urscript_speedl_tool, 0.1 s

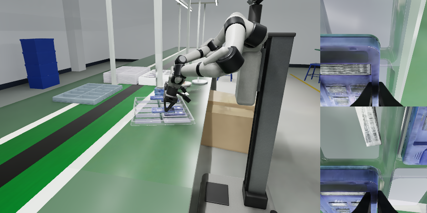R 35 405 1397, -41 91 -4, 8 -1 -100, 5. L 34 403 1135, -27 96 1, 5 3 -100, 5. Camera 477, 0 32 95, 100 0 0

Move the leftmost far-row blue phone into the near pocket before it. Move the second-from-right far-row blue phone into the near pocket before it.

speedl(in_tool([0.117, -0.011, -0.046, 0.00, 0.00, 0.00]), a=5) # right
rq_move(255) # right
speedl(in_tool([0.132, -0.005, -0.019, 0.00, 0.00, 0.00]), a=5) # left
rq_move(255) # left
